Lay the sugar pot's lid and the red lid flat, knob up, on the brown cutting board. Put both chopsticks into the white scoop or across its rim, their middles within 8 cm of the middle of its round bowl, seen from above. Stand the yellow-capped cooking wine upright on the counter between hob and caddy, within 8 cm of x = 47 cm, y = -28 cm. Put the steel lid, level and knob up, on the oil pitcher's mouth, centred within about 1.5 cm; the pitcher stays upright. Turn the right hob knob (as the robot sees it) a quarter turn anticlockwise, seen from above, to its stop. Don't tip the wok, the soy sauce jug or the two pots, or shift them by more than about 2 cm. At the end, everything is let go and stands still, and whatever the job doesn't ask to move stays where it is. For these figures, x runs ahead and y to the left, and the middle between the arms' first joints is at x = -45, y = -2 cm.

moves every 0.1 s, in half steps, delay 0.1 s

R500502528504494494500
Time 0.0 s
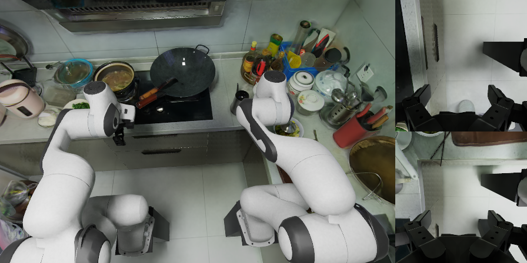C561 R564715374502600499507499400085e572631259 L416715365499600500505500400085e423632246

R502504554507490487500
R502508598512482479494
R506510622516478473494
R507508640518474469492
R507508642518474469500
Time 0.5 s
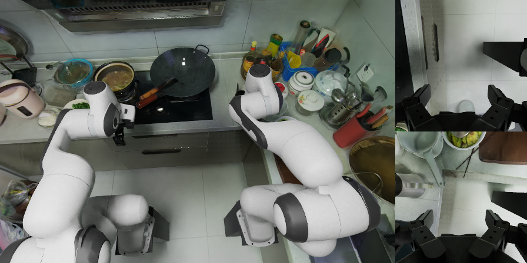C561 R565717398520597513525508404078e569626275 L416715365499600500505500400085e423632246

R505506644520474468493
R507506642520474468500
R507508642520474468493
R505508644520474468500
R505508644520474468494
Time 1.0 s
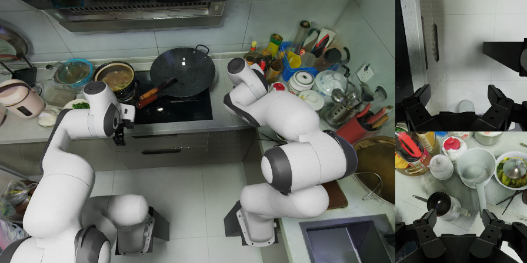C561 R566718434540584536551513415067e567625303 L416715365499600500505500400085e423632246

R503508644520474468500
R503506644522474468493
R506506646522472468500
R503506644520472470493
R504506646520472470500
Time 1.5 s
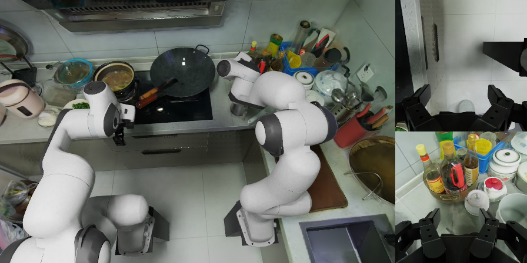C561 R567720470548563561574507433059e568634331 L416715365499600500505500400085e423632246

R510506646522472470492
R517506643522472470500
R537504634513484483500
R546502629506496496500
R547498609
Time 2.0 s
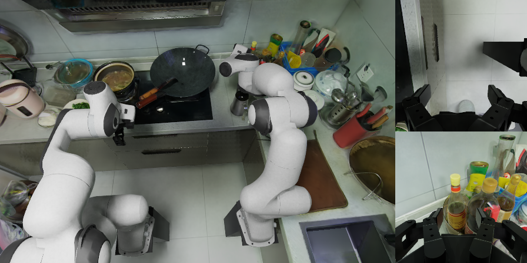C561 R575721504548545575585500447051e570651352 L416715365499600500505500400085e423632246

R541502591
R531502562
R524500546
R508500521
R501502508
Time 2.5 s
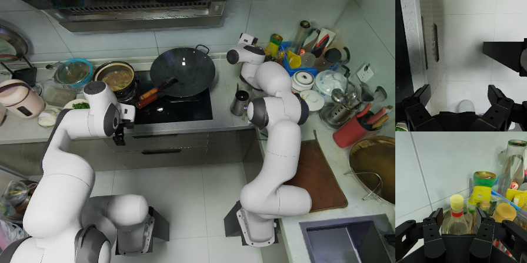C561 R583721519547545576585500447051e573665363 L416715365499600500505500400085e423632246

R496502500
hold
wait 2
R505510516502504498500
R511520531504510496500
R518528547504510496500
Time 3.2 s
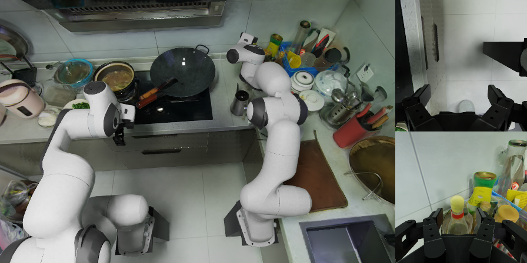C561 R584723522550544575583500444051e573670365 L416715365499600500505500400085e423632246

R518528551504508498500
R524516544
R523514536
R512512525
R509506517
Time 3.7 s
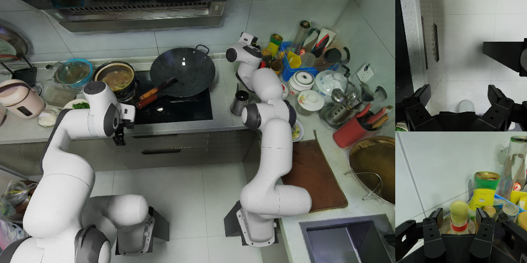C561 R588729531553542573581500441051e572687371 L416715365499600500505500400085e423632246

R505502510500500500460
R500500504500500500460
R500500500500500500460
R500502500500500500462
R500502500500500500472
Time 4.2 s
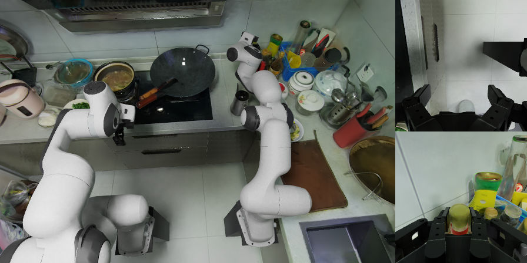C561 R589729532553542574581500442027e572692372 L416715365499600500505500400085e423632246

R500502500500500500473
R500502500500500500473
R498478498500500500473
R498456498
R498418498
R500392500
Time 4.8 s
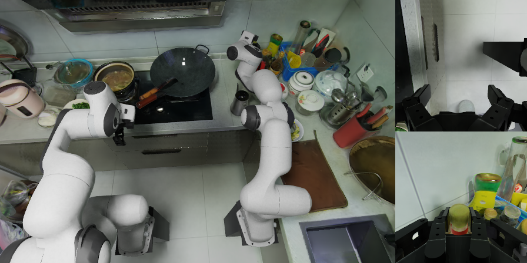C561 R588723532553543573581500442027e572689372 L416715365499600500505500400085e423632246

R496390496
R488396495
R451424488500486500490
R416448481500472500490
R393480472500466500490
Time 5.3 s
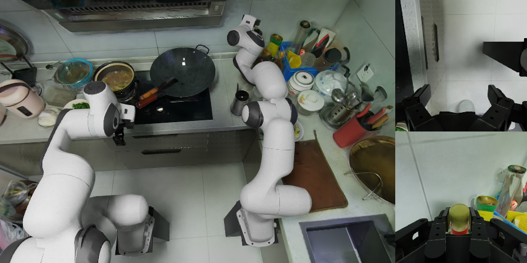C561 R578702530545543578587500450027e571677368 L416715365499600500505500400085e423632246

R401490470502468500490
R402494474502468500490
R397496472502466500490
R416520477502474500490
R430546481504478500490
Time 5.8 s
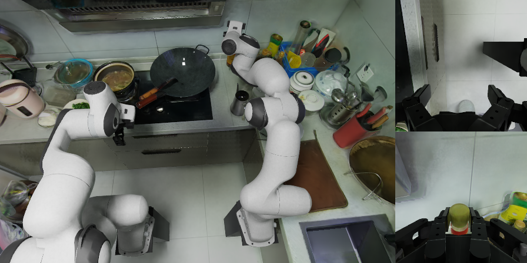C561 R552704523521543588597500477027e570665363 L416715365499600500505500400085e423632246

R465574491502490498490
R488580499
R502564504
R498554506
R498540504
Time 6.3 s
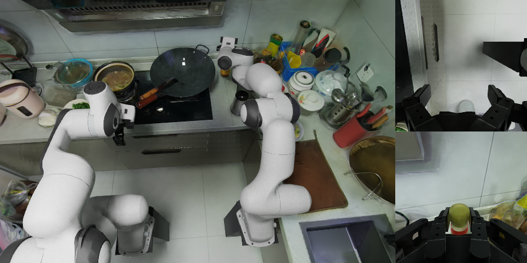C561 R547726521518544588598499481027e567669365 L416715365499600500505500400085e423632246

R500532506
R500516504
R500506506
hold
hold
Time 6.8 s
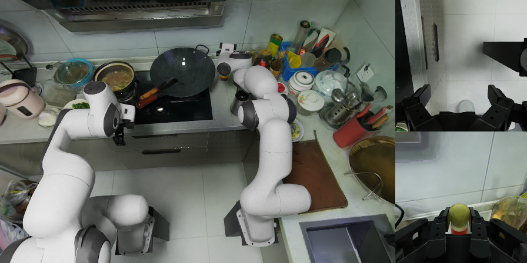C561 R547732522518543589598500481027e566672366 L416715365499600500505500400085e423632246

hold
hold
R500500500502498500524
R500498500502498500524
R502498500500500502524
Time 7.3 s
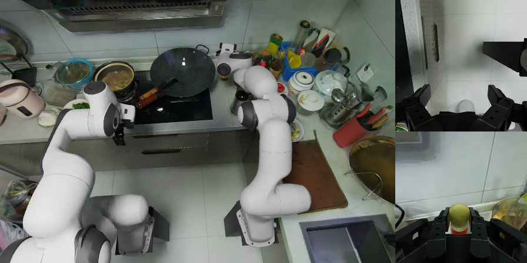C561 R547732522517542589598500482035e566673367 L416715365499600500505500400085e423632246

R500496500500500500516
R500498500500500500507
hold
hold
R496490478
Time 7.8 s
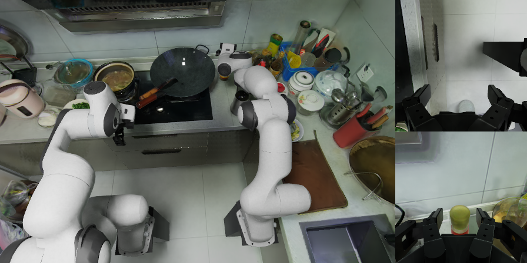C561 R547732522517542589598500481051e566670365 L416715365499600500505500400085e423632246

R493480456
R506474421492500501500
R526478404484500501500
R563510415468500505500
R557518455474498504500
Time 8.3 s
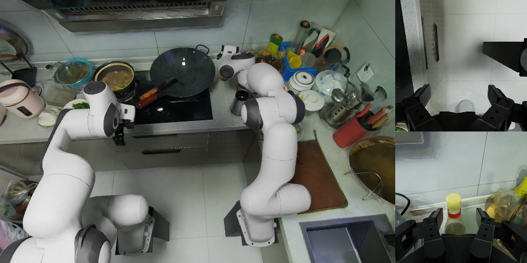C561 R551728504516551584598499482051e568657358 L416715365499600500505500400085e423632246

R560530475472498504500
R540524479478498504500
R560522467470498504500
R552514474476498504500
R569526462468498507500
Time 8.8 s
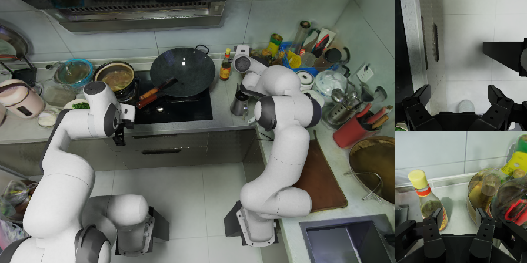C561 R567734498513569571599498483051e579652353 L416715365499600500505500400085e423632246

R544520472478498506500
R565526463468496507495
R587532455458496507495
R608542445449496510495
R605532454457496509500
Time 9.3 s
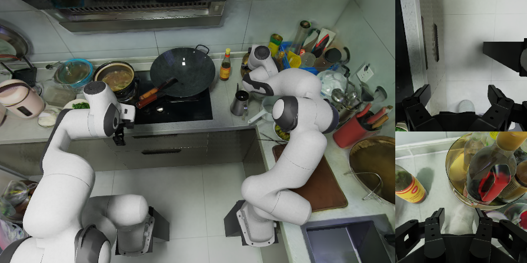C561 R588742487508589545599498485046e592652350 L416715365499600500505500400085e423632246

R573534462463496509500
R558526469468496507500
R547516480478496506500
R537512485484498505500
R514506495492500503500
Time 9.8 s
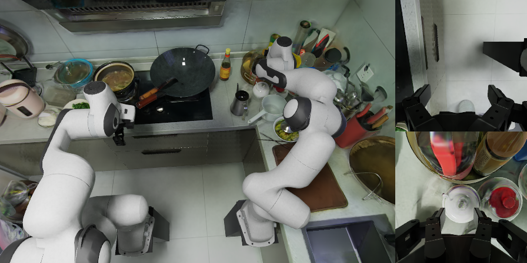C561 R604749479503598522599500488044e600657350 L416715365499600500505500400085e423632246

hold
R494498502
hold
R504500500
hold
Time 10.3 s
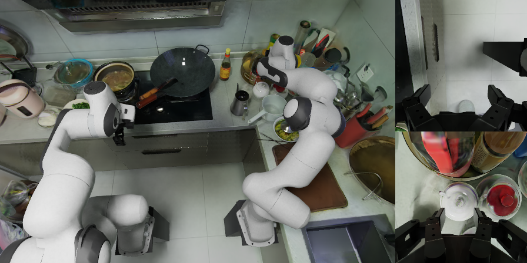C561 R605749479503598520599500488044e601658351 L416715365499600500505500400085e423632246

hold
hold
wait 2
R498522502
R496542504
R497560508
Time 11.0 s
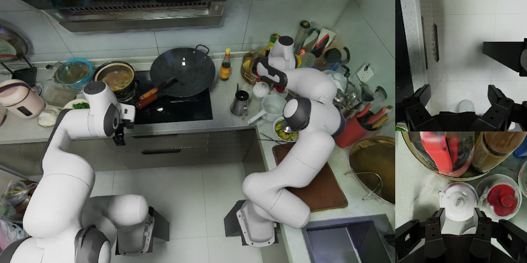C561 R604753479503598520599500488044e601659352 L416715365499600500505500400085e423632246

R499562510
R501550510
R501542510
R503528510
R503520508
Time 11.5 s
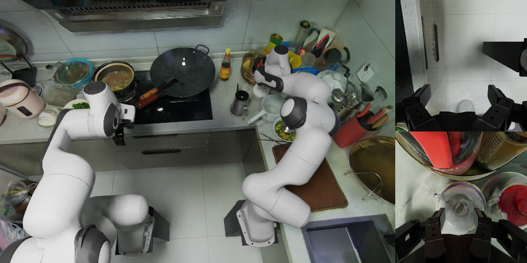C561 R604765481502598520599500488044e601665356 L416715365499600500505500400085e423632246

R500510506502500500460
R500506504502500500460
R502502502500500500460
R500502500500500500469
R500502500500500500479
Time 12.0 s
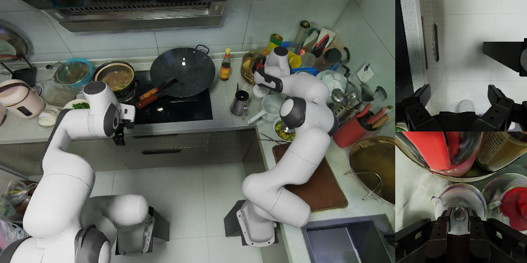C561 R604766481502598521599500488019e601666356 L416715365499600500505500400085e423632246

R500502500500500500481
R500502500500500500481
R500478498500500500481
R502452496
R505416488
R506400479
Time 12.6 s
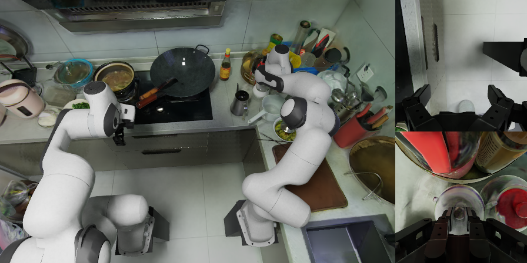C561 R604758481503598521599500488019e601662353 L416715365499600500505500400085e423632246

R524420444498504500490
R539448413498508500490
R555482383500510502490
R555496379502512502490
R552504377502512502490
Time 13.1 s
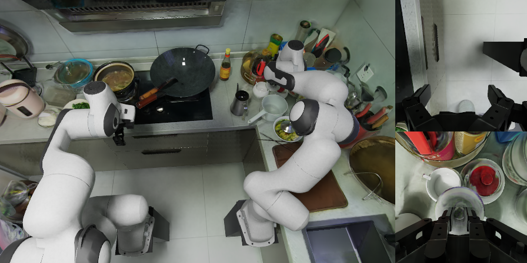C561 R615746460504598520598500480019e600645337 L416715365499600500505500400085e423632246

R551502380500512500490
R553496379500512500490
R555498381500512500490
R553500381502510502490
R555500379502510500490
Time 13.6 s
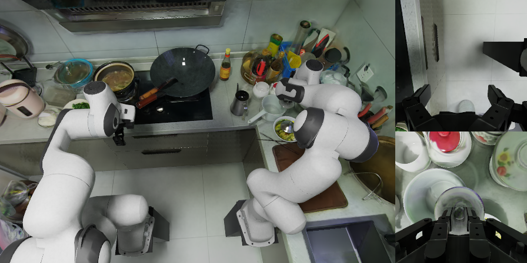C561 R630747430506598519595500470019e593632320 L416715365499600500505500400085e423632246

R555498381502512500490
R553498381502512500490
R553500383502512500490
R557500381502512500490
R557500383500512500490
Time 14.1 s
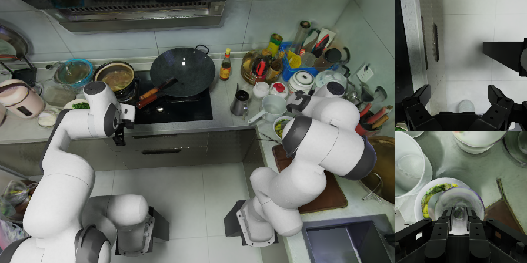C561 R645747399509598519591500459019e581626308 L416715365499600500505500400085e423632246

R555500383500512500490
R557502383502512500490
R555506383502512500490
R548532400502512500490
R540556419500510500490
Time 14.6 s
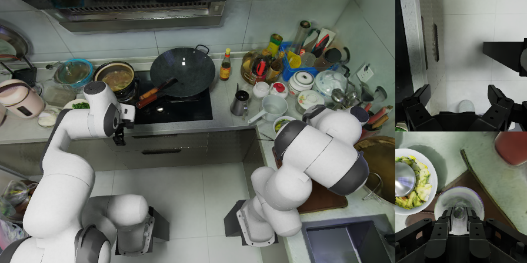C561 R659750369510598517586500449019e578625303 L416715365499600500505500400085e423632246

R524582452
R520592470
R509592489
R506590496
R504572500
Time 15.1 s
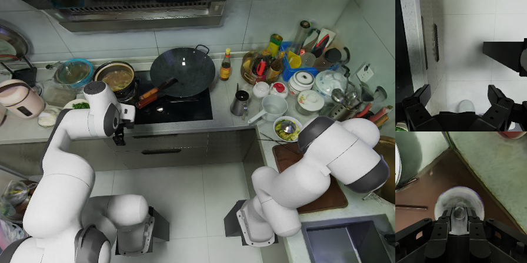C561 R662773361510598517585500448019e594629307 L416715365499600500505500400085e423632246

R504560502
R506538500
R504526500
R504510500
R504502500
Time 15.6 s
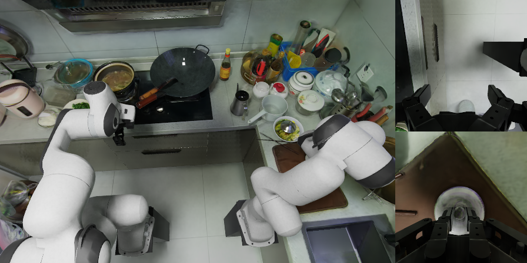C561 R662783362511598518585500448019e605634310 L416715365499600500505500400085e423632246

R504498500
hold
hold
hold
hold
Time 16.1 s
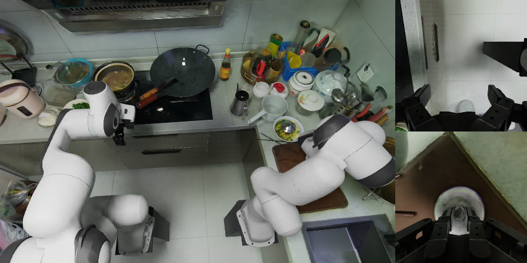C561 R663783362511598518585500448019e605634310 L416715365499600500505500400085e423632246

hold
R500498500500500500523
R500496500500500500523
R500496500500500500523
R498498500500500500515
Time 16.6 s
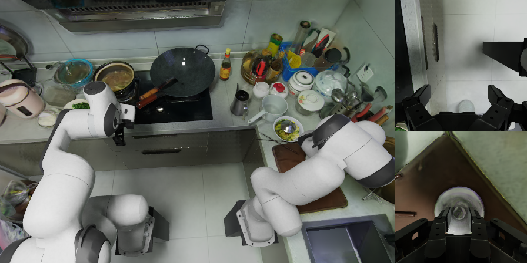C561 R663783362511598517585500448037e605634310 L416715365499600500505500400085e423632246

R498500500500500500506
hold
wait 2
R500476500
R500454500
R498414498
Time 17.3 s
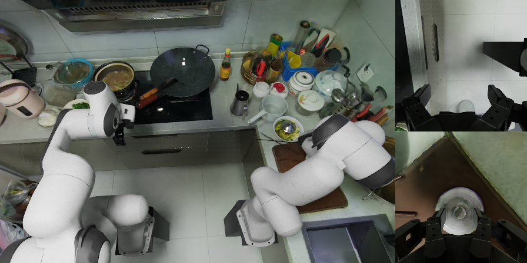C561 R663779362511598518585500447043e599631309 L416715365499600500505500400085e423632246

R496396498
R483386515
R470388532
R449418566492494505500
R436442583487488509500
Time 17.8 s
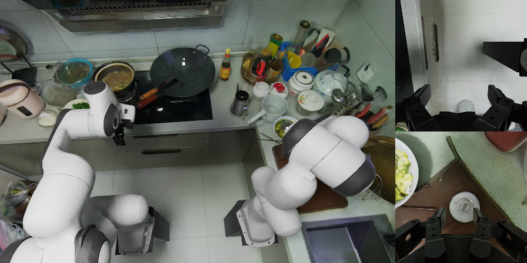C561 R657752369511598516586499449043e579625303 L416715365499600500505500400085e423632246

R430476598485488509500
R434486598487488507500
R435496593489490507500
R437494591489490507500
R450492576490492505500
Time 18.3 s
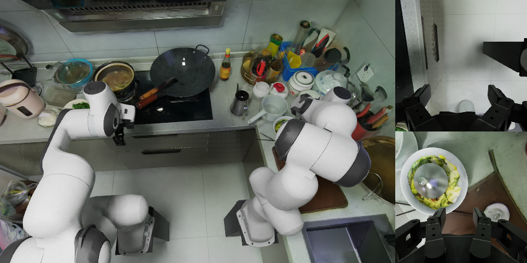C561 R639747393503600506591500459043e578625307 L416715365499600500505500400085e423632246

R457494564490494505500
R471498544492496505500
R481498534494496502500
R491500517
R496500504
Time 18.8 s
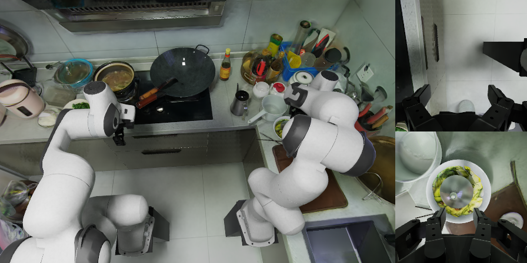C561 R631746404501600500593500463043e583627311 L416715365499600500505500400085e423632246

hold
hold
hold
hold
R497520510498500496500
R493538519495500490500
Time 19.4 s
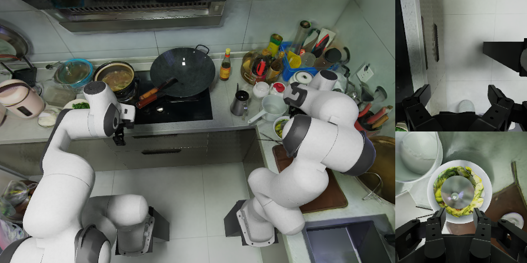C561 R632747404501600499593499463043e585628313 L416715365499600500505500400085e423632246

R490560527495500488500
R494564523495500488500
R503554512497500492500
R504546506
R506532502
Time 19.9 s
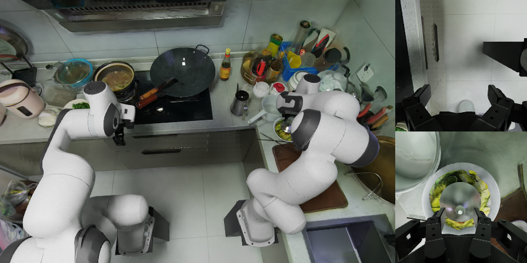C561 R630761408509600496593490464043e592631319 L416715365499600500505500400085e423632246

R504524500
R500514502500500500460
R500506502500500500460
R500502502500502500461
R500500502500502500470
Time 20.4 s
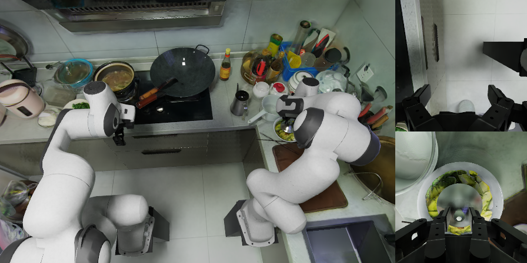C561 R631764408509600496593490463020e595633320 L416715365499600500505500400085e423632246

R500502502500500500480
R500500502500500500485
R500500500500500500485
R500500500500500500485
hold
R502478498
R502454496
R500416494
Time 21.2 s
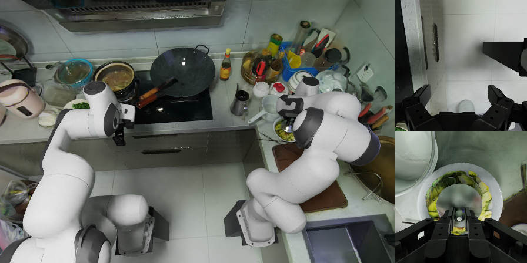C561 R631761408509600496592490463015e592632319 L416715365499600500505500400085e423632246

R493396492
R459410515500494504490
R429432538500488506490
R400466560503486508490
R399478562502486506490
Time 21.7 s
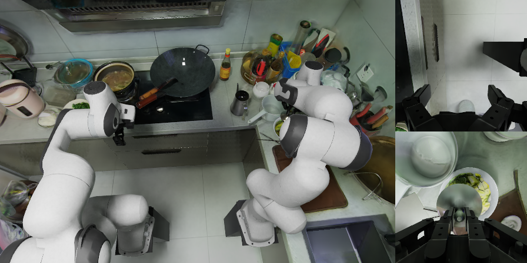C561 R619741415507600497595493470015e582628315 L416715365499600500505500400085e423632246

R397484564500486506490
R393486567500486506490
R401482566500486506490
R410484559502488504490
R426488550500490504490
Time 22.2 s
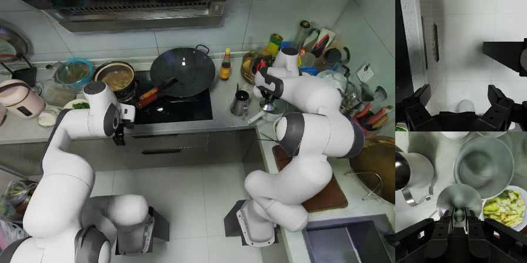C561 R592737431502600500598498483015e582630321 L416715365499600500505500400085e423632246

R435490543500490504490
R454492530500494502490
R466494525500496502490
R485498509
R496498504
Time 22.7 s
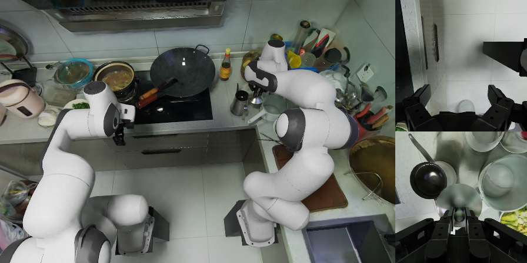C561 R580736439499600500599501488015e583632326 L416715365499600500505500400085e423632246

R504498500
hold
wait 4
R485504511
R470508524
R447516540
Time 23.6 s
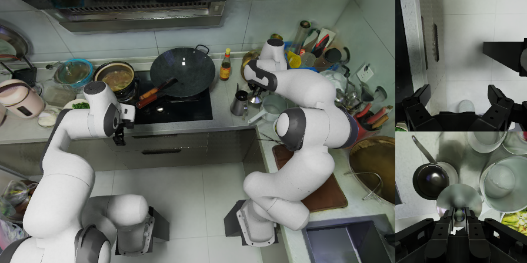C561 R578736441500600500599500488015e584634329 L416715365499600500505500400085e423632246

R442518549
R447518546
R455518542
R476526526
R487536515
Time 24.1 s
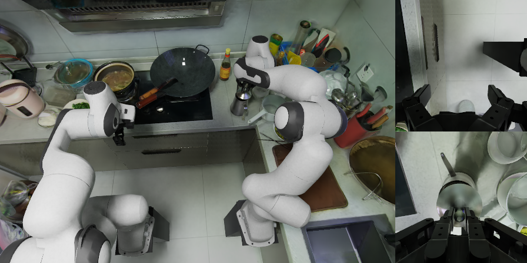C561 R565741451500600500599500488015e585640338 L416715365499600500505500400085e423632246

R498534504
R498526504
R498510502
R500504502
hold
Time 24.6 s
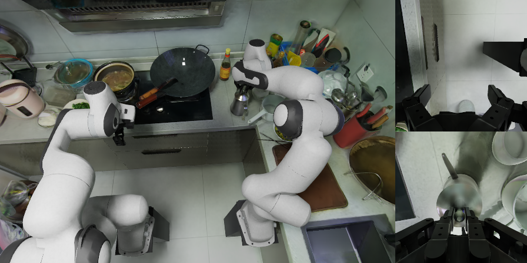C561 R565746451500600500599500488015e586642341 L416715365499600500505500400085e423632246

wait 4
R498500500500500500527
R498498500500500500527
R500498500500500500527
R500498500500500500517
R500498500500500500508
